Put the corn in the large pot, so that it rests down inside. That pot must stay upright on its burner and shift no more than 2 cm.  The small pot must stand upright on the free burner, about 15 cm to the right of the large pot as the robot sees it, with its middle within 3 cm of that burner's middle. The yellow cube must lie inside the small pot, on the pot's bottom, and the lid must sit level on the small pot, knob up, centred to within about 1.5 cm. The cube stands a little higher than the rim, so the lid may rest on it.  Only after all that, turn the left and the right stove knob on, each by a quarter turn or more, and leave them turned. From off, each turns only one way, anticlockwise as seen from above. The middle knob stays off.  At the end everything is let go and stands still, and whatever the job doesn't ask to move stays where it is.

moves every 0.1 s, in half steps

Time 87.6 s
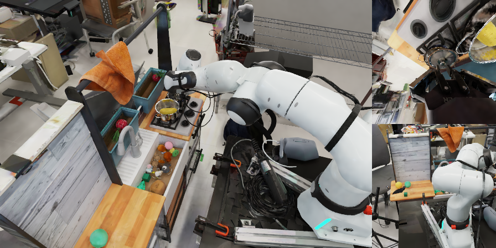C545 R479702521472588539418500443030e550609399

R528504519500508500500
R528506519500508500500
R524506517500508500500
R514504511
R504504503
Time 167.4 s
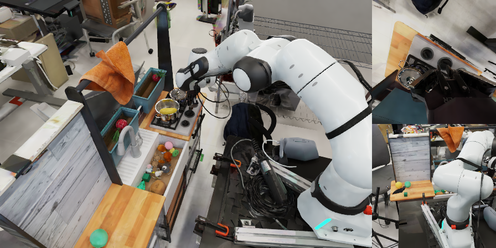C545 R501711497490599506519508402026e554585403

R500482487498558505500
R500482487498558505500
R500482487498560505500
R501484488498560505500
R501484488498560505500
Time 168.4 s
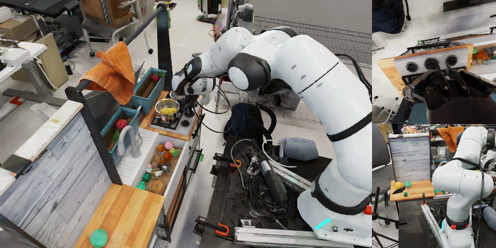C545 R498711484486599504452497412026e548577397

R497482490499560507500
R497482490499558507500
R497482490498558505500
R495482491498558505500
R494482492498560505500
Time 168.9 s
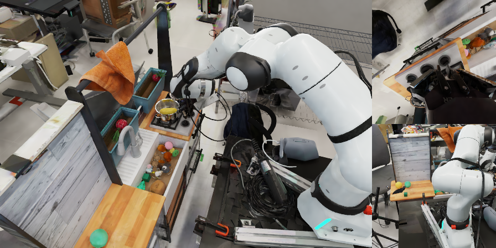C545 R496711478484599504426491434026e546574393

R493484490499558507500
R494484492499558507500
R494490496498550505500
R494492501500540504500
R495498512504528503500
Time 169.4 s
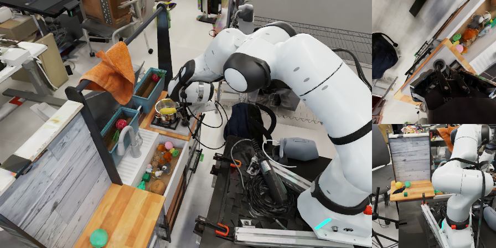C545 R495712472482598505411486458026e543572390

R494500519505518502500
R497500524505512502500
R494502528505508502500
R493506530505508502500
R493510530507506501500
R491514531507506501500
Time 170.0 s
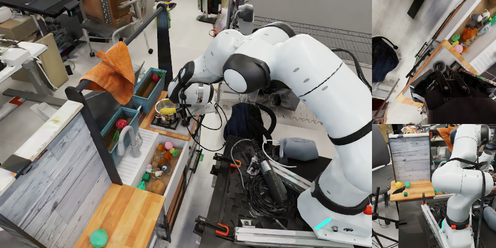C545 R495713471482598505409486461026e543572390

R491512531507506501500
R490510532507506501500
R488506533507506501500
R486504534507506501500
R486502534508506503500
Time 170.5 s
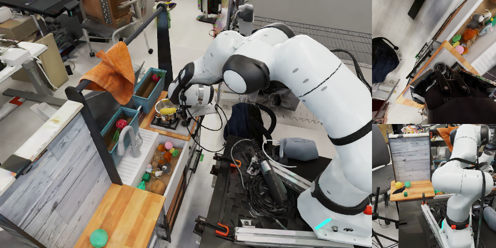C545 R496714471483598505409486462026e543573390

R487502536508506503500
R487502531505504502500
R490502525
R493502517
R495502507
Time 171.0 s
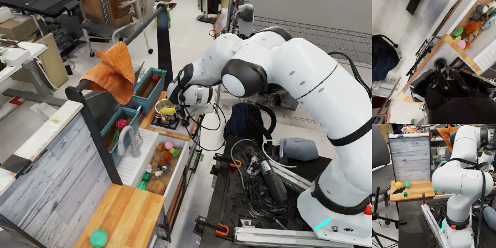C545 R494714475482598508408486463026e542576390

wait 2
R502496495
R504496495
R504496495
R504496494
R502496495
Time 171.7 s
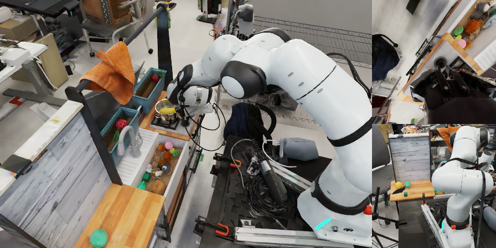C545 R494715476482598508408487463026e542577390

R502496495
R503496496
R501496497
R501496497
R501502497
R504508498
R504508498
R504510498
R504512498
R504512498500500500491
R502514499500500500491
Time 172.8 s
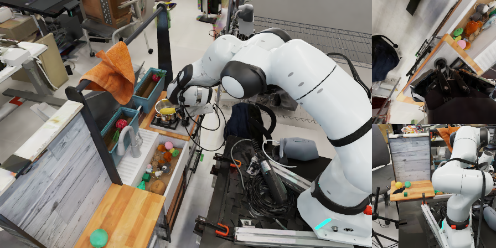C545 R494715475482598508408486463020e542577390

R502512499500500500475
R502512499500500500483
R503512501500500500486
R499514498501500502493
R499514498501500502493
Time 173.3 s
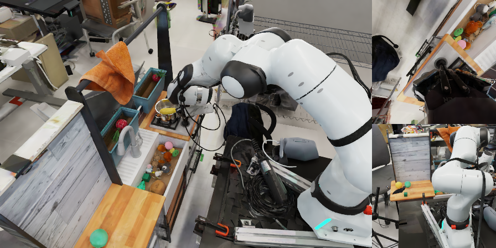C545 R494715475483598507408486464007e542577390

R499514498501500502493
R499514498
R499514498
R499514498
R499514498
R499514498503494501493
R499514498503488501493
R499514498506476499493
R499514498508464498493
R499514498510450497493
R500514500512440496493
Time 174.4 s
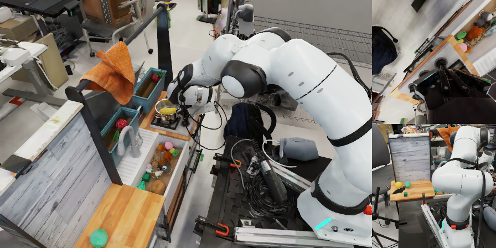C545 R494715475483598507415489448007e542576390

R500514500513434495493
R500514500515430494493
R500514500515428494493
R500514500516428496493
R500514500516428496493
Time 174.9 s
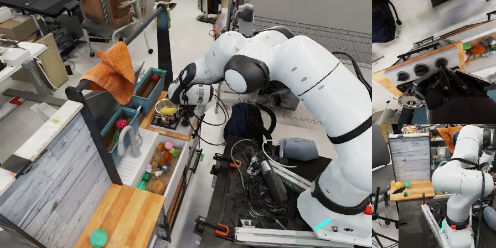C545 R494715475483598506443495418007e545576393

R500514500518428495493
R500514500518426495493
R500514500518426495493
R500514500519426497493
R500514500519428497493
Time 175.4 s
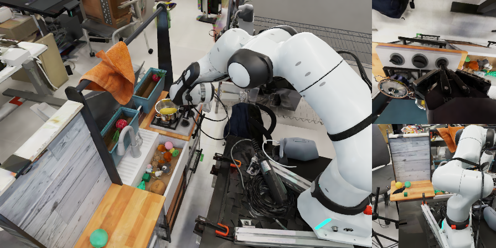C545 R494715475483598506484503401006e548575395

R500514500519428497493
R500514500519428497493
R501514502516434496493
R501514502514442497493
R501514502513454498493
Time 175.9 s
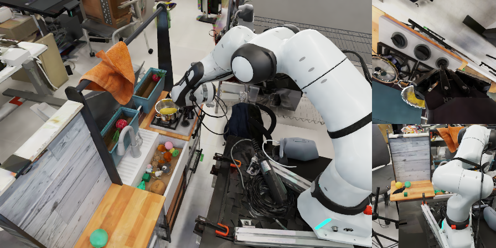C545 R494715475484598506523509403006e550574398

R499514503512464501493
R499514503510476502493
R499514503508484503493
R499514503507490501493
R499514503507492501493
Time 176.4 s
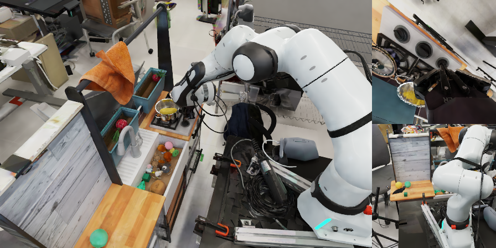C545 R494715475483598506532511406006e551574398

R499514503507494501493
R499514503507494501493
R499514503505496502493
R499514503505496502493
R499514503504496503493
R499514503504496503493
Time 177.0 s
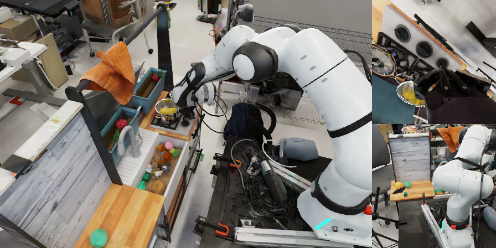C545 R494715475483598506534512407006e551574398

R499514503504496503493
R499514503
R499514503
R499514503
R500512500
R500510500
R500510500
R500510500
R500510500505498502514
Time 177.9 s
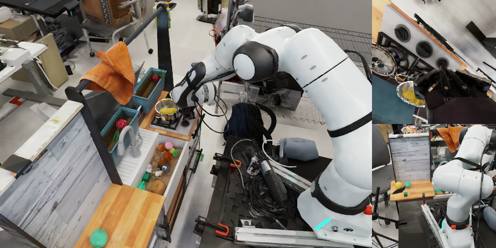C545 R494715475483598506534512407006e551574399

R500510500505498502505
R500510500504498503505
R497506504
hold
hold
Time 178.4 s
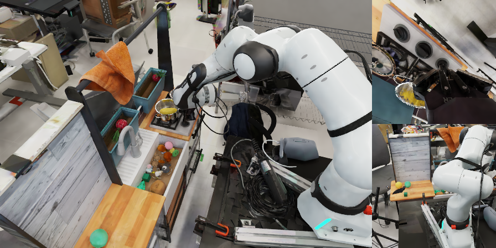C545 R494716475482598508534513407011e552575399

hold
hold
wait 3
R497496499
R499492498
R499488498500500500514
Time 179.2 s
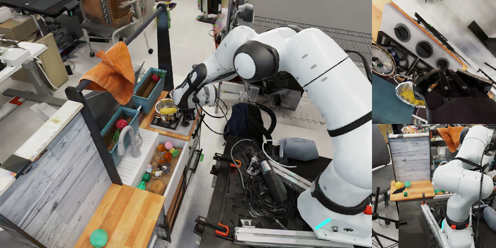C545 R494716475482598508535514407012e552574399

R502484499500500500514
R505474497499500498512
R510462497
R513442495
R519426493
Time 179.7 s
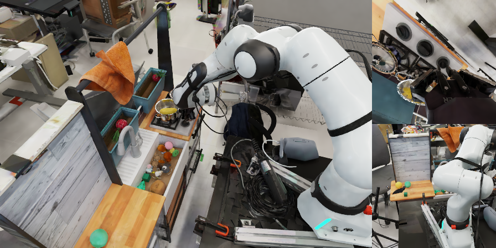C545 R493714475481598509535515407026e553573399

R524408490
R531396486
R536390484498500496534
R539388480495500496534
R536414479495500496532
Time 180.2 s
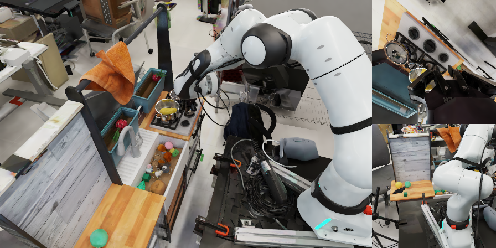C545 R494699475480597511535517408043e555562396

R534440478495500494521
R530464480495500494512
R528480484495500494500
R523484488495500494500
R520482492495500496500
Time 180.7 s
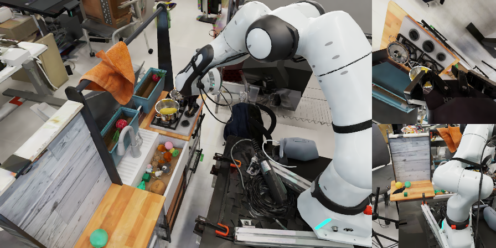C545 R497696473481598510535516408060e556557394

R515480494
R509482495
R504488494
R500496496
R498504496
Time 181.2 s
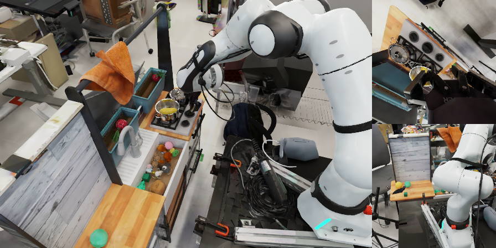C545 R498693473482598508535514408060e557554393

R498506501
R497506504
R498504505
R496504506
R496504505
R496504505
R496504505
R496504505
R496504505
R496504505
R496504505
R496504505
R496502505
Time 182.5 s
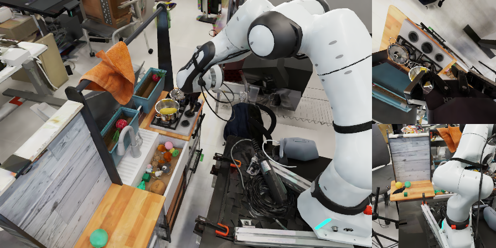C545 R498693472482598508535514408060e557555393

R497502504
hold
hold
hold
hold
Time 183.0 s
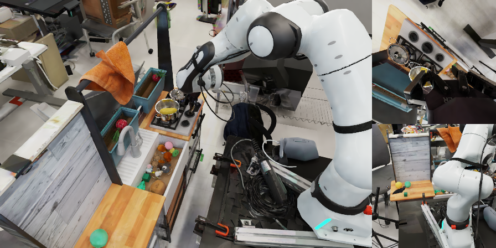C545 R498694473482598508535514407060e557555393

done
